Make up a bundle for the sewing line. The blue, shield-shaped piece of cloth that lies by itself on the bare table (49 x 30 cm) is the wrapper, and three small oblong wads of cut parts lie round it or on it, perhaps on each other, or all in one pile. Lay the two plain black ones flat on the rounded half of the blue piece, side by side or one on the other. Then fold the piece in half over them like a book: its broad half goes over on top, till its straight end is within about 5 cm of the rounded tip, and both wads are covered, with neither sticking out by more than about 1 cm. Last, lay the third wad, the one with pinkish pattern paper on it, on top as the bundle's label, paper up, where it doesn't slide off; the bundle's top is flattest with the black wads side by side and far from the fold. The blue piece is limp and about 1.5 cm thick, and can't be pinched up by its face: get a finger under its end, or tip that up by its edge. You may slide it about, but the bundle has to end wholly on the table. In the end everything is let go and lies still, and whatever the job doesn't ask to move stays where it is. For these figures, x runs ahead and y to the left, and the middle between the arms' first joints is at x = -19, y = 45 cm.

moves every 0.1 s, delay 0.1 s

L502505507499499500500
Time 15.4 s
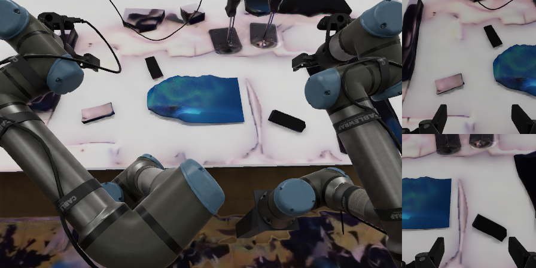C561 R596644387497588547600502502087 L411643385500588548600499502088

L504510513
L508522528496497499500
L511530537495497499500
L515540551493495498500
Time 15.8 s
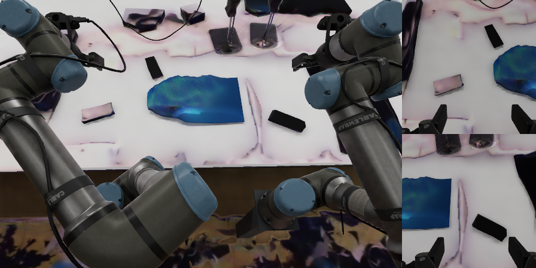C561 R596644387497588547600502502087 L413649394499590544600499505088

L516544555493495499500
L517547560492494498500
L517545559492494499500
L517545560492494498500
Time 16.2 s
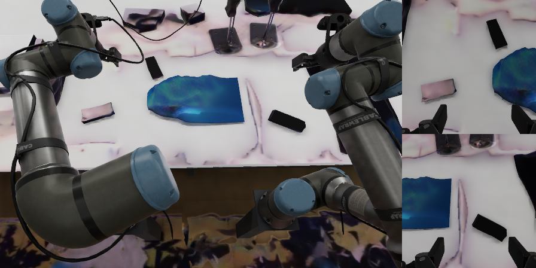C561 R596644387497588547600502502087 L419666414498594535599498512088

L518545559492494499500
L518545560492495498500
L518545560492495499500
L517546560492495498500
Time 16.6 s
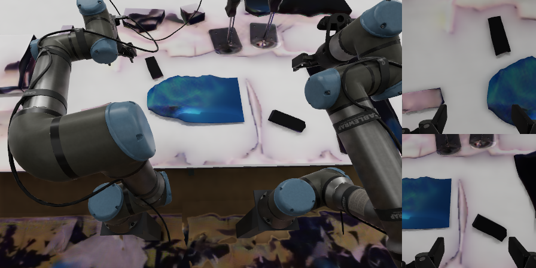C561 R596644387497588547600502502087 L426682435498597525598497519088

L517546560492494499500
L517547559492494498500
L518546559492494499500
L518546559493494498500
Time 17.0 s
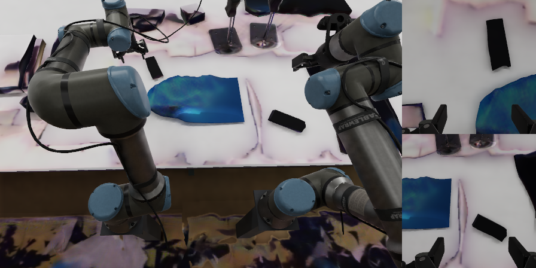C561 R596644387497588547600502502087 L432699457498599515596498526088

L518546560493494499500
L517546558492494498500
L518546558492495498500
L515539549493496498500
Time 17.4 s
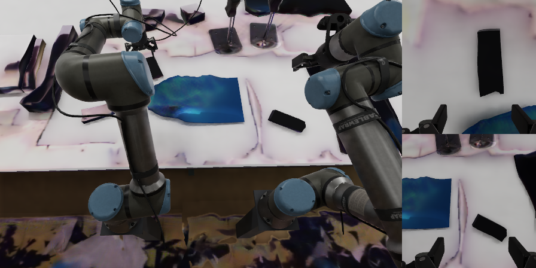C561 R596644387497588547600502502087 L439715478499600505594499534088

L513532541495496499500
L508521526496497500500
L506514518
L503506507
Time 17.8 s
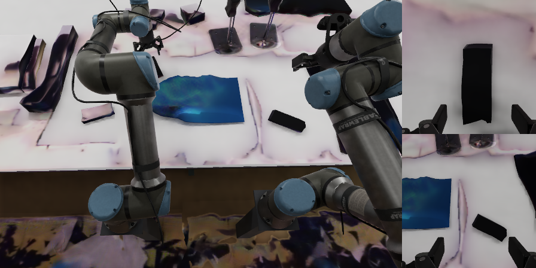C561 R596644387497588547600502502087 L442724489500600500593500537088

L502503503
hold
hold
L500510502
L500519504
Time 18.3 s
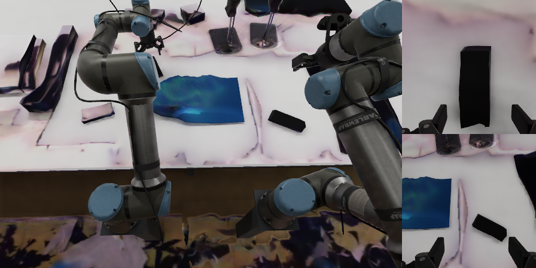C561 R596644387497588547600502502087 L443725490500600500593500537088

L500533504
L500540504
L500538502
L500530501
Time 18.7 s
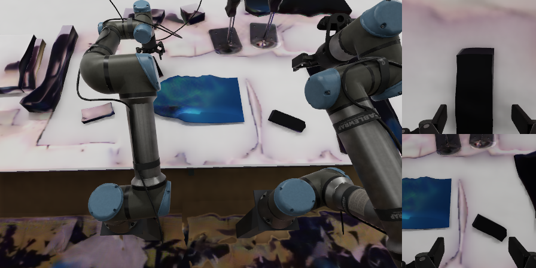C561 R596644387497588547600502502087 L443738492500600500593500537088

L500521500
L500517500
L500508500499500499460
L500502500499500499460
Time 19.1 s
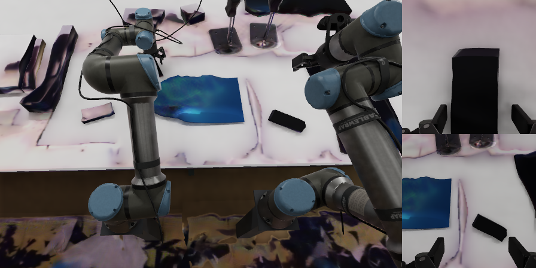C561 R596644387497588547600502502087 L443744492500600500593500537086

L500499500500500499460
L499500500500500500460
L499501500500500500460
L499500500500500500460
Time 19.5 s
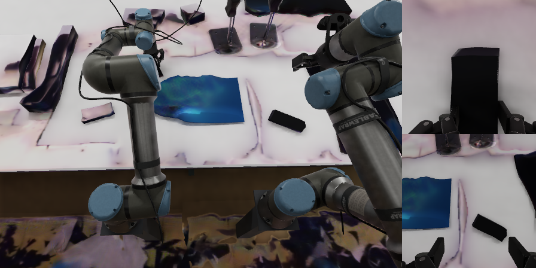C561 R596644387497588547600502502087 L443744491500600499593500537054

L500500501500500500460
L500500500500500500460
hold
hold
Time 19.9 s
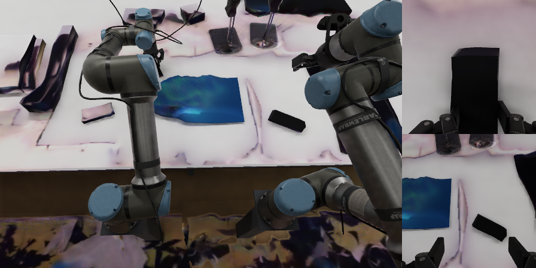C561 R596644387497588547600502502087 L443744492500600499593500537054

hold
hold
L500488498
L501478495
L505467479500501500490
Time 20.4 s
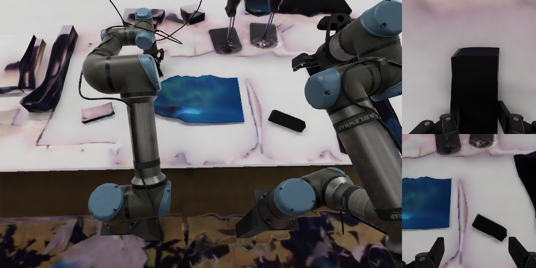C561 R596644387497588547600502502087 L443741491500600499593500537053

L510465464500503500490
L515471446500509500490
L518479439501515500490
L519490432501517500490
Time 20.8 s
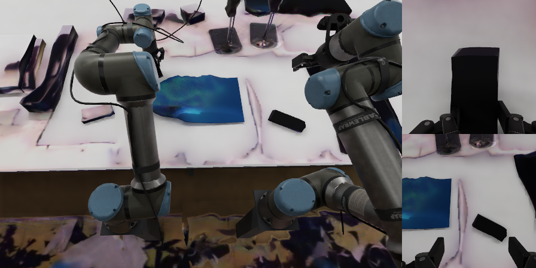C561 R596644387497588547600502502087 L447731474500600499596500528053

L519494432501515500490
L519499432500515500490
L519503433500516500490
L517508439500514500490
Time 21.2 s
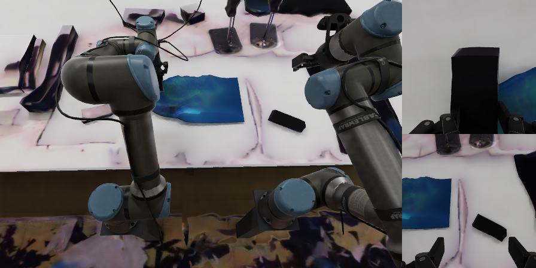C561 R596644387497588547600502502087 L453730449500600499600500509053

L515513445501510501490
L510517464500505501490
L507519478
L502517494
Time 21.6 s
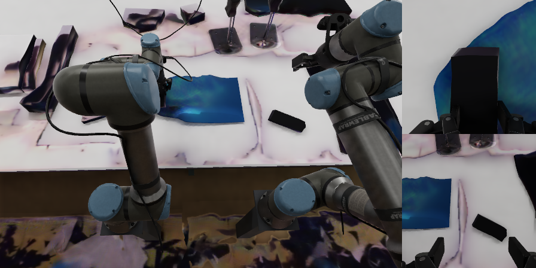C561 R596644387497588547600502502087 L457735434500600500600500500053

L502516497
L501510500500500500518
L501506500500500500518
L500502499500500500518
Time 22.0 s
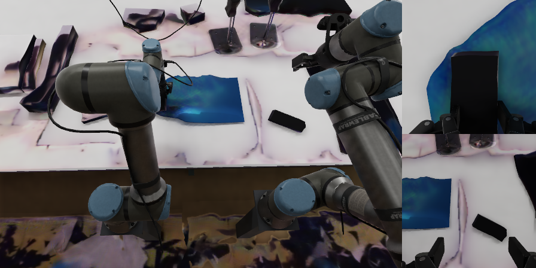C561 R596644387497588547600502502087 L457739433500600500600500500060

L500501500500500500511
hold
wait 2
L499488499
L497475498
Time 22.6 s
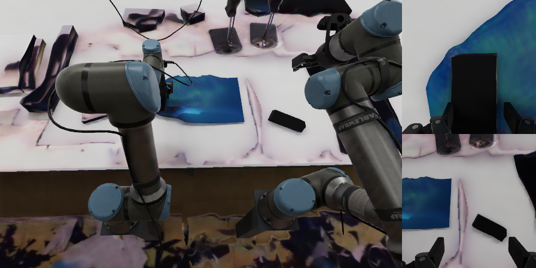C561 R596644387497588547600502502087 L457739433500600499600500500071

L484458490500500500517
L472452483501500500517
L454458470501500500516
L445470463
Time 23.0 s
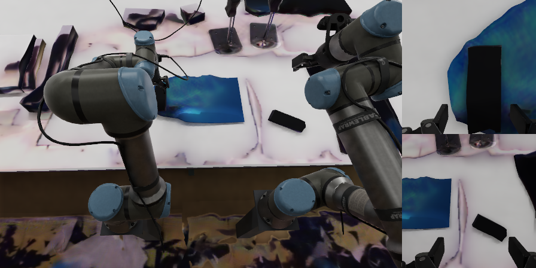C561 R596644387497588547600502502087 L449724428500600500600500500088

R502510502499496499500 L437484457
R505520503497493498500 L437491457
R509540506494485496500 L436497457
R512552508492481495500 L435498457
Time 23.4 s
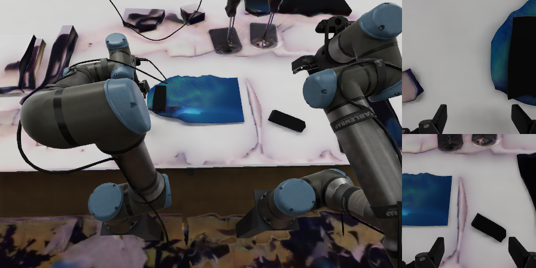C561 R597650388496590544600500510087 L426720412500600500600500500088

R515566511490475493500 L435499457
R517570511490474493500 L436499457
R518574512489472492500 L436499457
R518574511489472493500 L436499457
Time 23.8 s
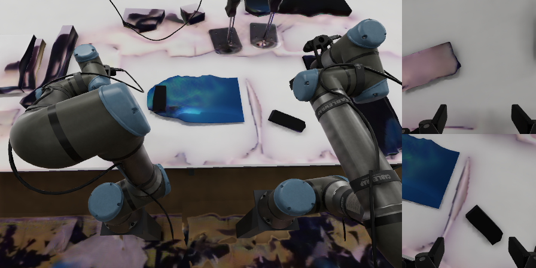C561 R603674392492595530591495542087 L402719397500600500600500500088

R517574512489472492500 L435499456
R518574511489473493500 L436499457
R518574511490473492500 L436499457
R519573511489473493500 L437499457
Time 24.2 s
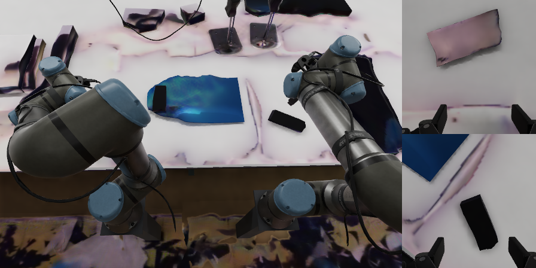C561 R610701396493599514570495571087 L379719382500600500600500500088

R516565510491475493500 L445499463
R515557509491478494500 L454499468
R510540506495485496500 L470500480
R507529504495490497500 L478500486
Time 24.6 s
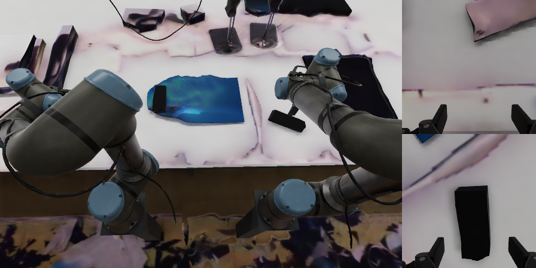C561 R615722399499600501547499588087 L361719370500600500600500500088

R503512502498496499500 L490500495
R502505501 L495499497
hold
hold
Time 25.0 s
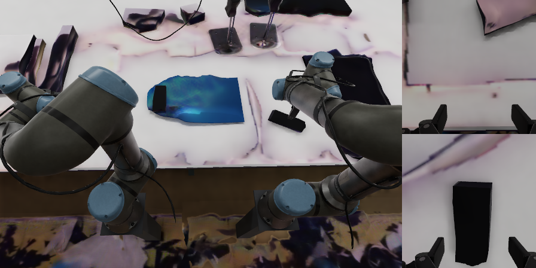C561 R616725400500600500544500590087 L359719368500600500600500500088

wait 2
R500510500
R500520500
R501535500
R501541500
R501539499
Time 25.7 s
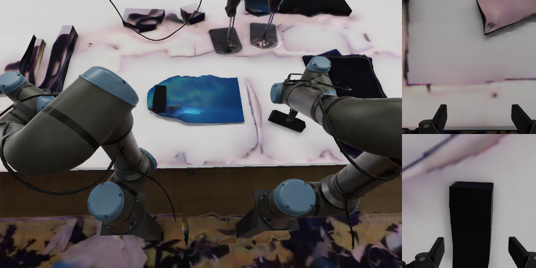C561 R616735400500600500544500590087 L359719368500600500600500500088

R500531499
R500521499
R500517499
R500508499501500500460
